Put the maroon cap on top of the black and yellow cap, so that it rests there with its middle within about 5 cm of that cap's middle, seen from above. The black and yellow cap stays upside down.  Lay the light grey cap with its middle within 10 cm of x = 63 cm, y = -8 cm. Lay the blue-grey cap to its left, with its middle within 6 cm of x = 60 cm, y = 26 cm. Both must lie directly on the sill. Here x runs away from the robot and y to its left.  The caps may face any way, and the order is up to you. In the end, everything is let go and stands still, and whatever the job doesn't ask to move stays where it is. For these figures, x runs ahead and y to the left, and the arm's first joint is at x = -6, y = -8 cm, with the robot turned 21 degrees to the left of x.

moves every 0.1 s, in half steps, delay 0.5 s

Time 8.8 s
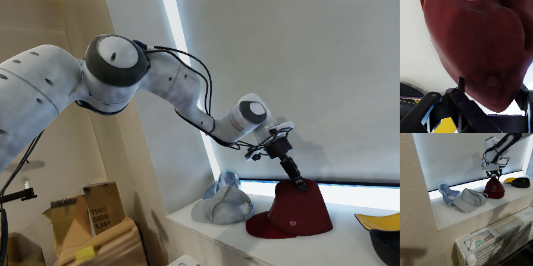C497 R569560400519594473541517589058e461455355

R395518428495444506490
R382518441495444508490
R373520450495444508490
R374520460495450508490
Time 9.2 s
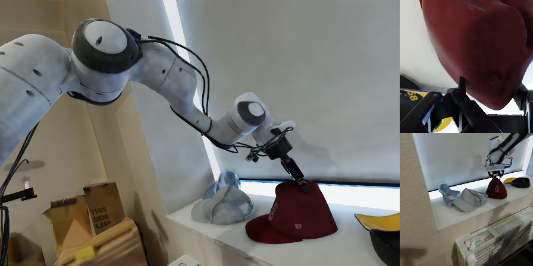C497 R569559397525594479526514596056e459449352

R379520467495456508490
R403522471495470508490
R426522476495480508490
R444524480495488508534
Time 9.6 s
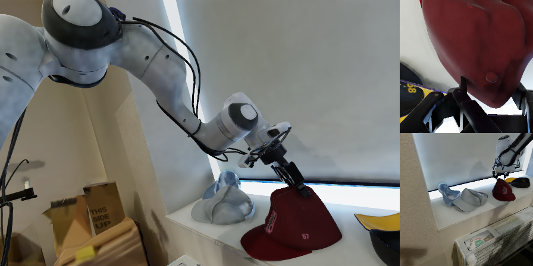C497 R561559390531594486501515599054e454438346

R458524481495490508535
R464524484495492506535
R469518489495492506526
R485504494496492502516
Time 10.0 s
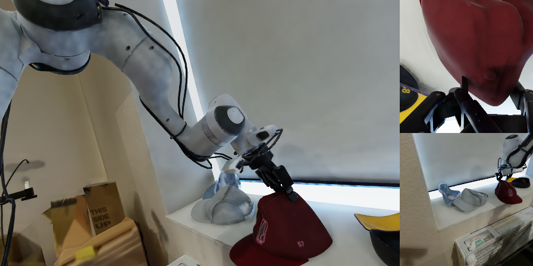C497 R551558388533594491484515598051e449432341

R498492500498494500507
R506484501
R508484501
R506486501
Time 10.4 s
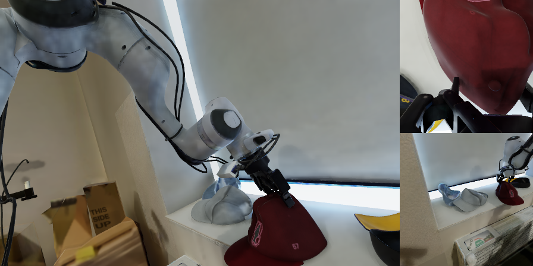C497 R545562386530595491481515597074e448431340

R504492500
hold
hold
hold
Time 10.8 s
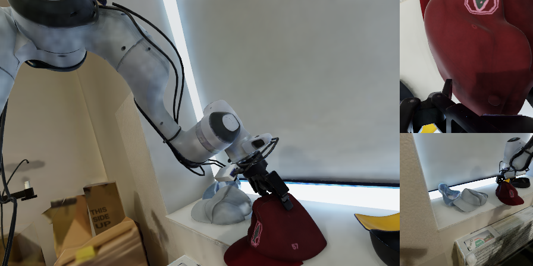C497 R544563385529595490479516596086e448431340

R492480501
R483456504
R465424508496496500500
R447398508492492499500
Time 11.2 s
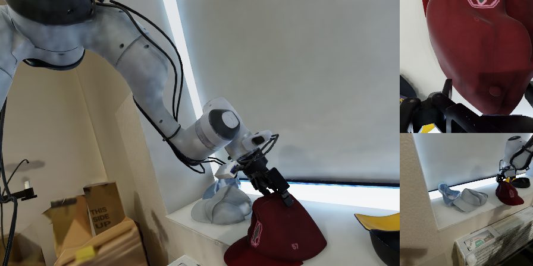C497 R545561386530595491478516596086e447430339

R421412503484480498490
R404434497476472497490
R394464490472464497487
R395486488470462497494
R401496487468460496489
R405496488468462495494
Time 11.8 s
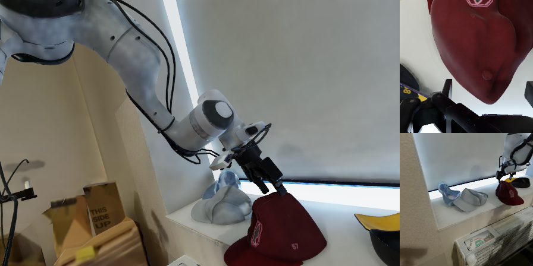C497 R542552388531594490476518595085e443426336

R409494488468462495489
R409492490470462495494
R411492490471462493490
R411496490469462491494
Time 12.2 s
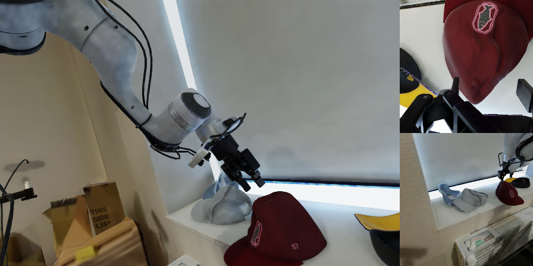C497 R529546388536592483459532585069e433420333

R415504489469464489489
R417512489470466485495
R420524491470470479492
R424536492473472473500
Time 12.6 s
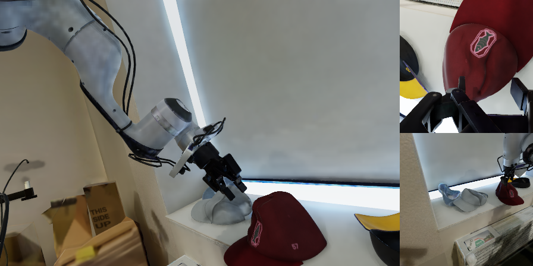C497 R516546387543587476444546568057e427417331

R434550493473476467500
R442564496476480463500
R454580499481484458500
R464588502483486458500
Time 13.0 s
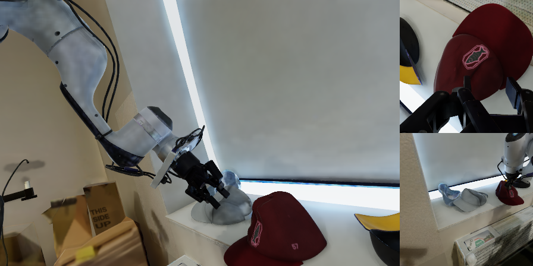C497 R504548386553580472434560546046e422416330

R477574506490492467500
R483570508491494471500
R491560511493496473500
R492554515495496473500
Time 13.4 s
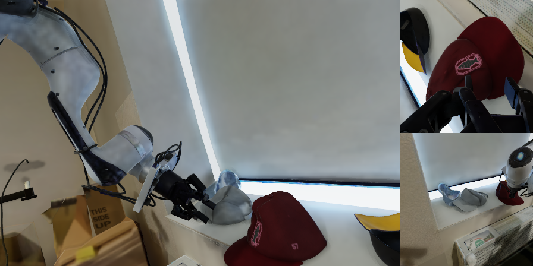C497 R494553384569565470440576526043e420417335

R492552517497496475500
R494542515498496482500
R496536516500498484500
R498530514500498486500
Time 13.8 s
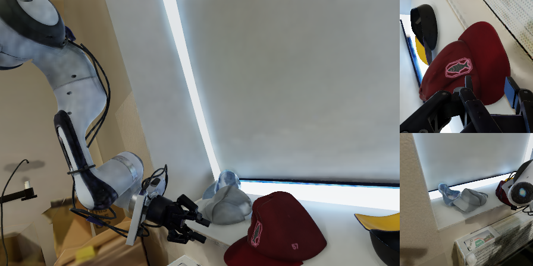C497 R489563382581550470452586516043e423423348

R499528512500498486500
R497528512500498486500
R495530510500498486500
R493532511502498486500
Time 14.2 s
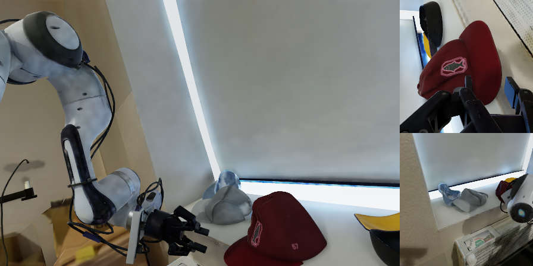C497 R488568382586541471460591511043e424429357

R495528511501498488500
R497522512503500492500
R501516510503500494500
R503510510503502494500
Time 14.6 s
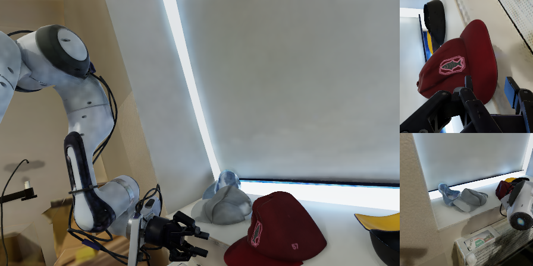C497 R487571382589536471465593508043e424433362

R503508508505502494500
R501508508
R499510506
R500508502
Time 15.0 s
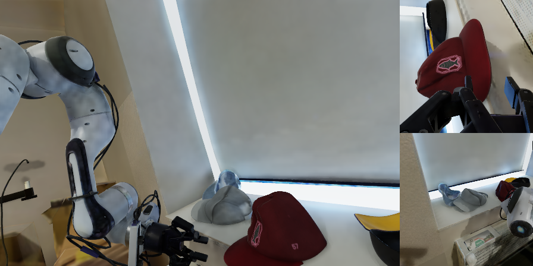C497 R486573382590533472468594507043e424436365

R500504500
hold
R502498496
R502496496
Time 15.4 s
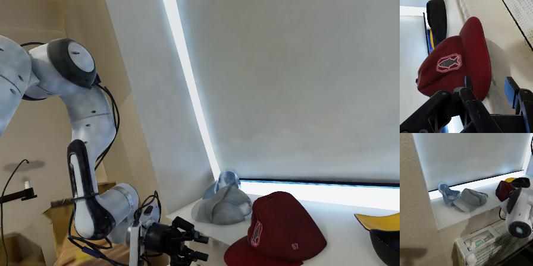C497 R487574384591532472469595508043e424437366

R500498496
R498498498
R496498498
R496498498
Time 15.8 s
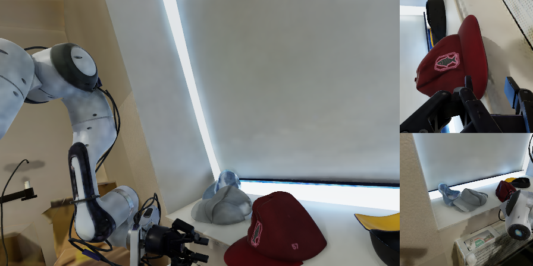C497 R486575384591531472470595509043e423439368

R496498498
R496498498
R515504496
R535508494
R555516490
R571524492
R574532490
R572538490
R559538490500496504500
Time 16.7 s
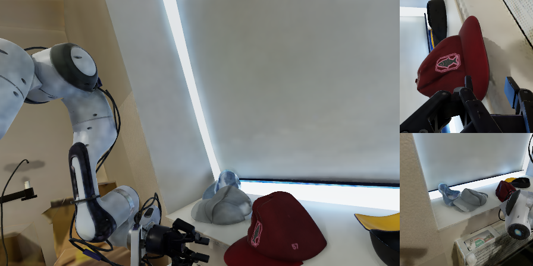C497 R487575383591530471471595509043e424439368

R551536494500496504500
R534530500500496504500
R522524504502496504500
R513520506502496504460
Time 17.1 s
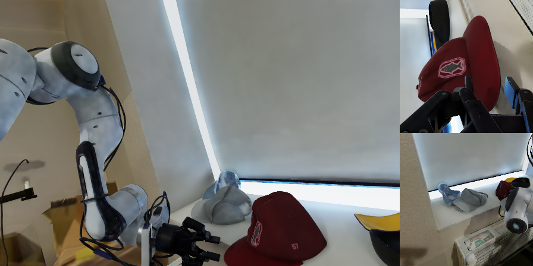C497 R496575381591530470472596510043e426439368

R509518507502494504460
R510518505502494504461
R510518505500496504472
R508514501500498502482
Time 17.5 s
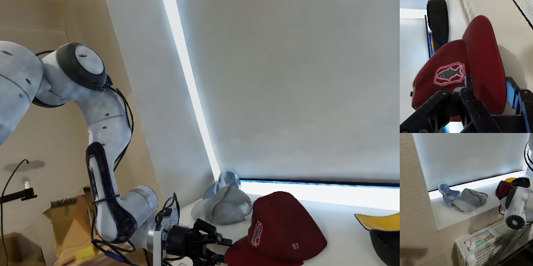C497 R502577379591530470472596509043e429442368

R506512501502498502490
R502512500502500502490
R498510500500500502490
R496510502
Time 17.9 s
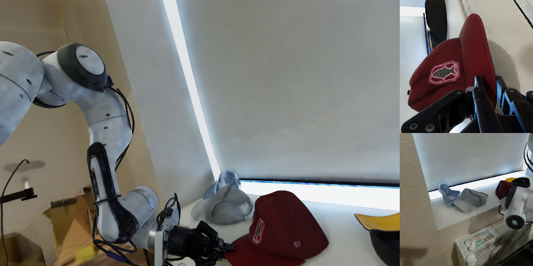C497 R502578380591530471471595509015e430442369

R494510501
R494508501
R494506501
R492478501498500498491
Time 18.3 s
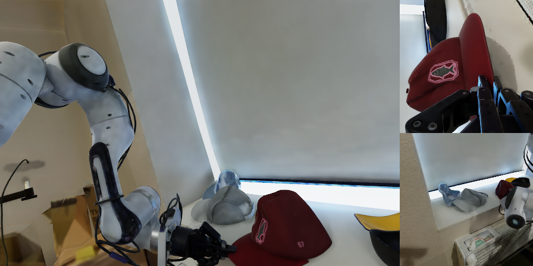C497 R504579380591530472471595508010e431442369

R492452501497500492491
R490416501496500485491
R490380501492500479491
R490350497491502473491
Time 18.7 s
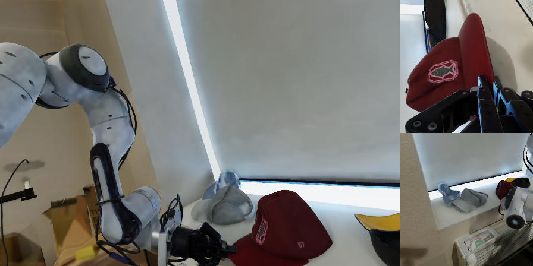C497 R504579380591530472471595508010e431443369

R489332493489502471492
R504330480487504470493
R519334470487508470495
R545362457487512474500
R566388447488516479500
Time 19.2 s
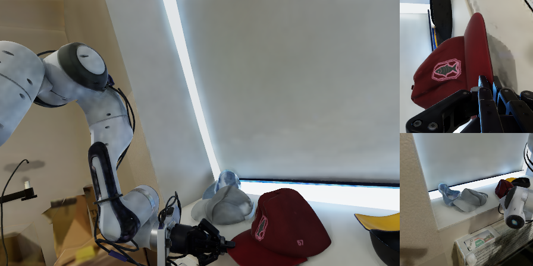C497 R504574381592526472475597508008e430441368

R566414447490516483500
R574432450489514487497
R583442457489514487497
R582450465491512489497
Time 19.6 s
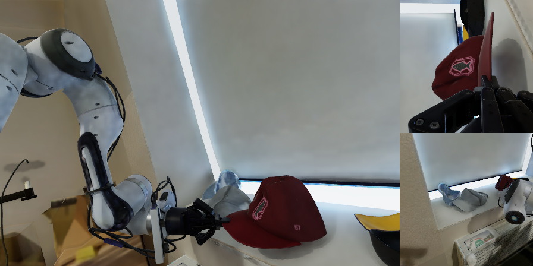C497 R506558382595515471486599505004e426435363

R588458467491512489497
R592466468491512489497
R586470471491512491497
R588470471491512491497
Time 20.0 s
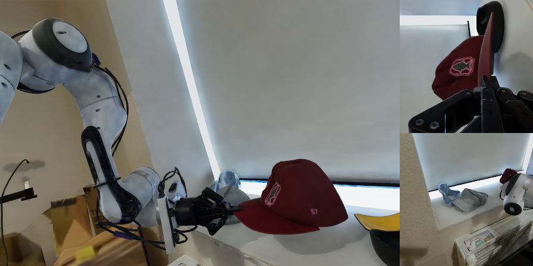C497 R516551375593509464492600504004e428433360

R583470475491512491497
R577468478491510491497
R562470485491508493497
R554470488493506493497
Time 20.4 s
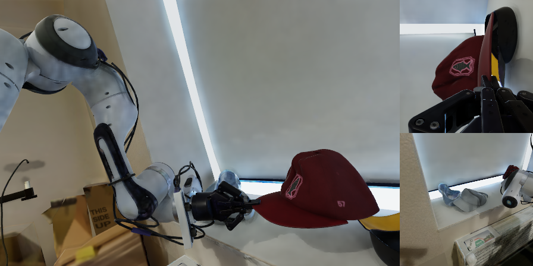C497 R528548369591506458495600503004e433435360

R545468491493506493497
R539466492493506493497
R535464492493504493497
R531466493493504493497
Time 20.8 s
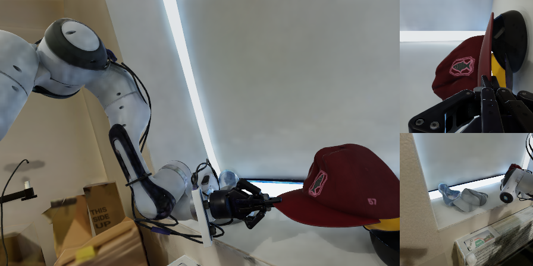C497 R539549365588504453497600503004e438438361

R529466493492504495497
R529464493492504495497
R529464493492504495497
R523464494492502495497
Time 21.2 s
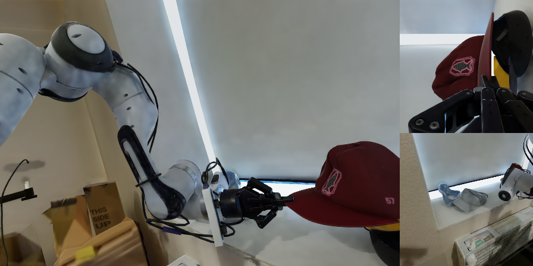C497 R544549363587503451498600502004e441441361

R518464498492502495497
R512464499492502495497
R510464501492502495497
R508462501492500495497
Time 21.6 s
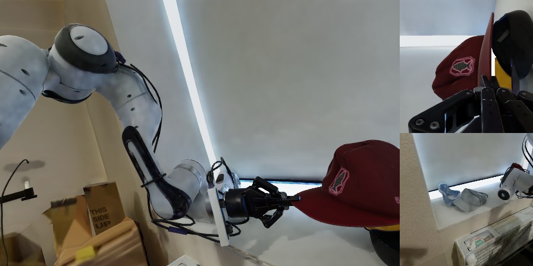C497 R548549362586502449498600502004e442442361

R508462499492502495497
R506464499494500495497
R500468500494500495497
R496476504
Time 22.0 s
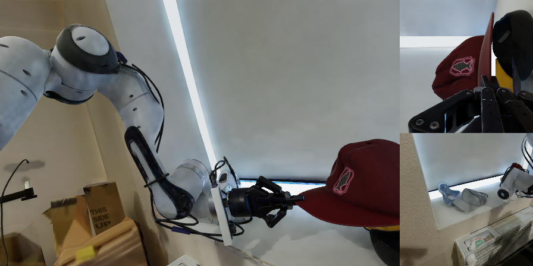C497 R549549362586502449499600502004e443442361

R492484503
R492492501
R492498495
R493500491
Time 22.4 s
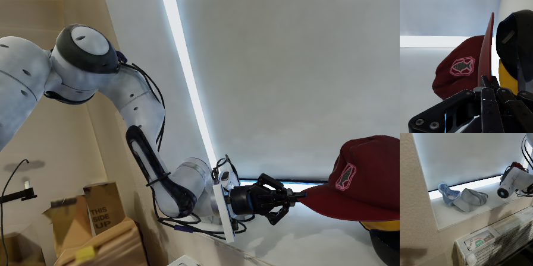C497 R551547361585501448499600500004e443442361

R495502491
R496500496
hold
hold
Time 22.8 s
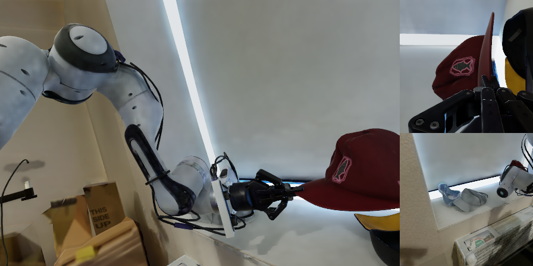C497 R551545363586498449501600498004e442442362

hold
hold
hold
hold
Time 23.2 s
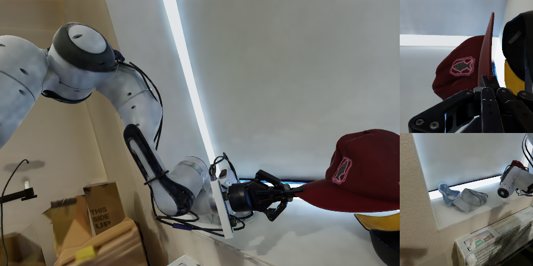C497 R550545361586499448500600498004e442441361

R514508481496498502497
R528512463490494503497
R545518441483490504497
R556528426479488506497
R549530437483490506497
R547544443485490506497
R543554452485490506497
R534566469489492505497
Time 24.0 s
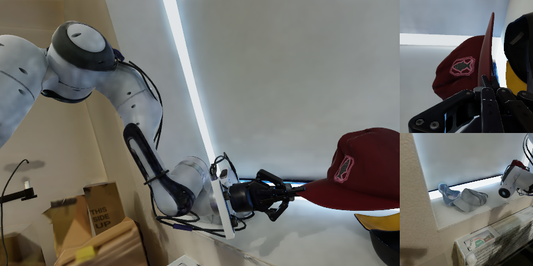C497 R551544359586497450501600495004e442441361

R526576481494494503497
R521576494
R522572504
R521564508
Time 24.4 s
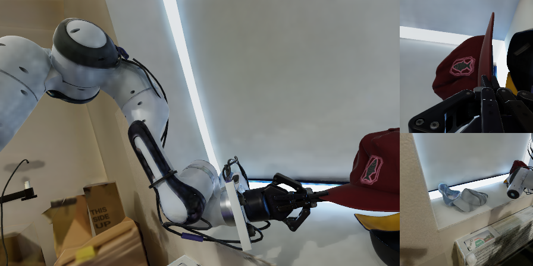C497 R558546349589494454499599486004e446443360

R519556508
R517544508
R517534506
R516528504506502501514
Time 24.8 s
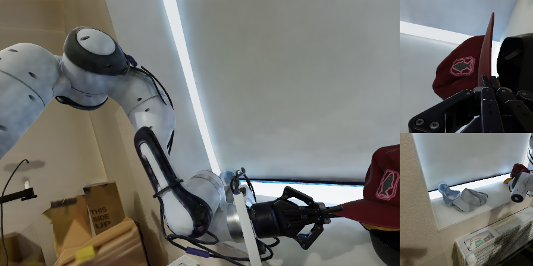C497 R559553345590494457497598480004e449448361

R514524502508502505505
R514526502509502507511
R512526499509502509500
R510524499511502511513
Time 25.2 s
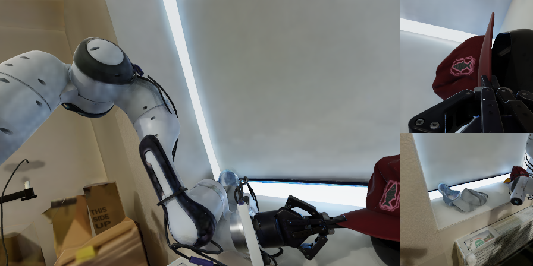C497 R560558346590494458497598480004e451452364

R510522499511502513507
R510520499511502513513
R508518499508502515507
R508518499508500515513
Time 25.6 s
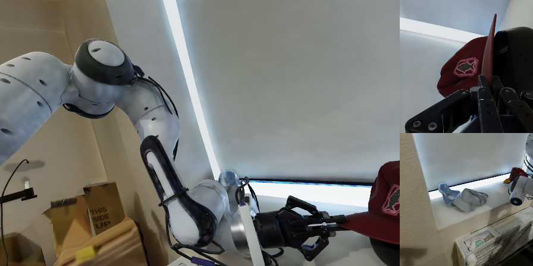C497 R560559346591495458496598480014e451452364

R506518499506500515507
R487514505505500513506
R468512513503500510500
R449510523501500510500
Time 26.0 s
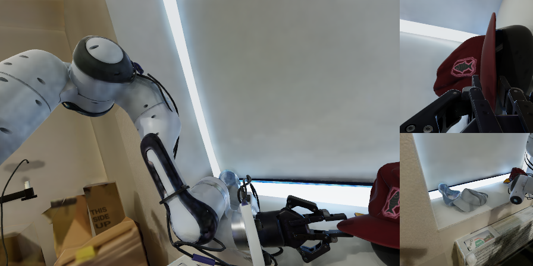C497 R560560346590499457493598484029e451451363

R437508527501500508500
R423492526505504511500
R411476522506508515500
R428474512507508513500
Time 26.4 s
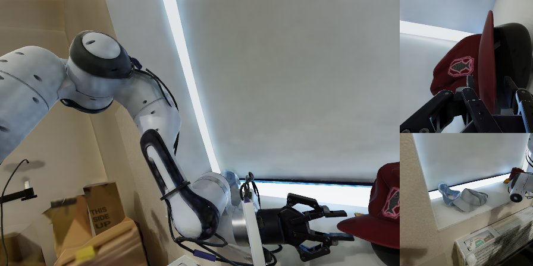C497 R561561347590504457490599487039e451449361

R420458509512508519500
R411450504517510528500
R396442509522512535500
R385432518526514539500
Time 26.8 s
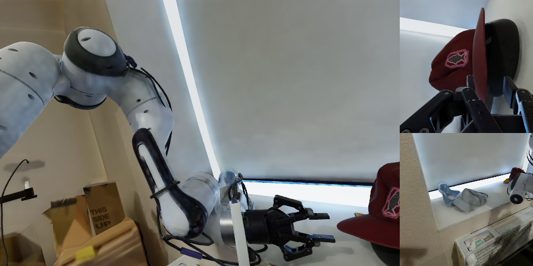C497 R553562351591508459486598489039e448446361

R392434534528512539500
R402440548528512539500
R425454546525508533500
R443468558523508533490
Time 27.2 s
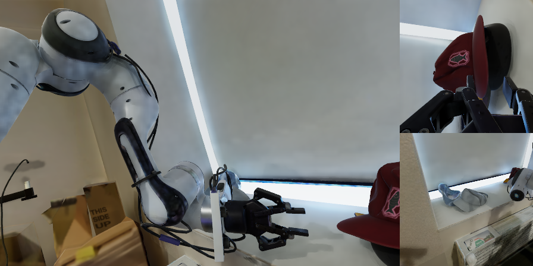C497 R542557354589517457479598495039e441436355

R456478570521508530490
R467486577519508530493
R478490590519508528493
R489492601521508528493
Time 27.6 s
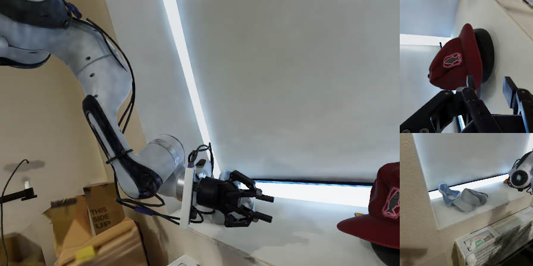C497 R528547359581538455463592509039e431422341

R494494608521508528493
R498494612521508528493
R497494614521508528493
R499498617519506528495
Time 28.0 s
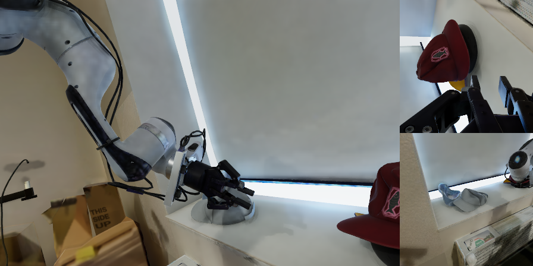C497 R520543368573553457451584521028e425418334

R501504617519506528493
R503508619519506530493
R503512619519508530495
R503516619521508530500
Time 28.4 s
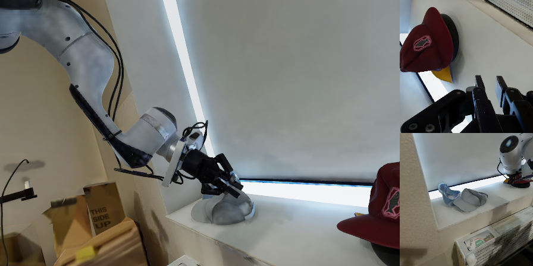C497 R517541381563567460441575532017e424417334

R501520619521508528500
R499522619521508528500
R497528618521508530494
R493532618521508530494
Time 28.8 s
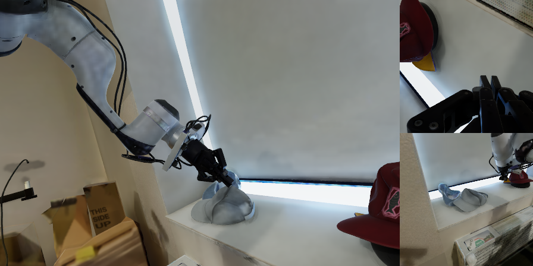C497 R514538396553578466433563541007e424418336

R493534616521508530495
R489538616521508530500
R488542613521508530500
R486544613521508530500
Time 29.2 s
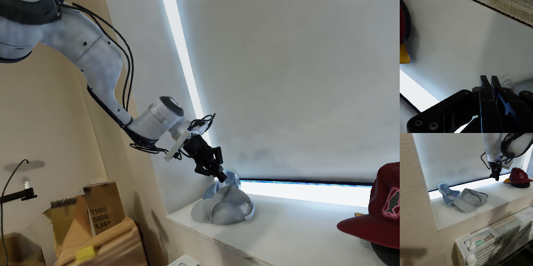C497 R511538410541587473428549549006e427421341

R484544613521510530500
R486544607519508528500
R489540597517508526500
R493536584513506524500
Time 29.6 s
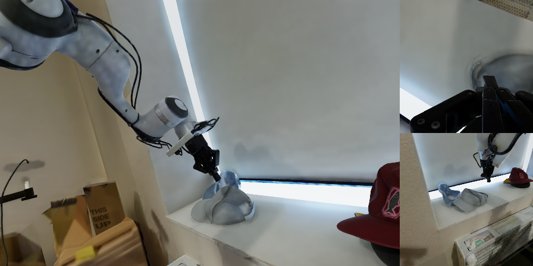C497 R507540425528594481424533556001e431425346

R499530562510504519500
R502526553508504517500
R501522546508504515500
R499522544508504515500
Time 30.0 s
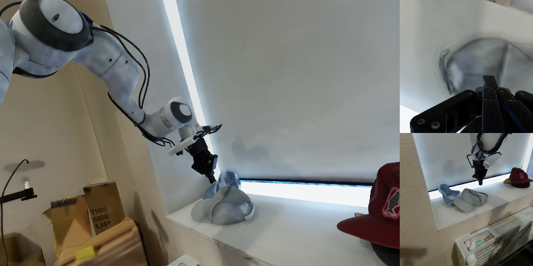C497 R502544438515598490423518562001e435429351

R500520540508504515500
R502520538506504515500
R502520536507504513500
R502520536507502513500
